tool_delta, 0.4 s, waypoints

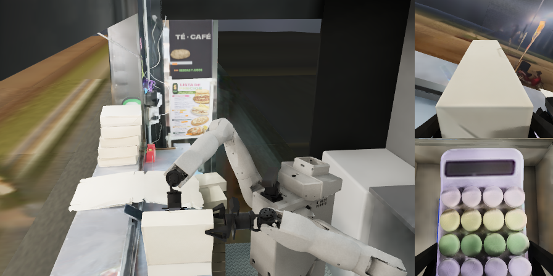R -130 876 1313, 5 82 -56, -100 0 -9, 86. L 0 722 1126, -100 0 -9, -9 -34 94, 72. Base. Head -52 9. Camera 980, 0 34 94, 100 0 0

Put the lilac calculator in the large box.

R500503502498501500493 L500500500500500500501 B500500500 E500500
